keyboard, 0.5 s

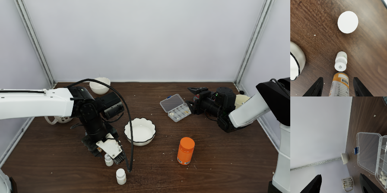R 204 527 654, -55 16 82, -3 98 -21, 62. L -141 554 381, 11 99 6, -70 12 -70, 49. Camera 648, 0 63 78, 100 0 0

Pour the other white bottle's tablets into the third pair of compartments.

L> d47 f7 s56 k1 e12 j2
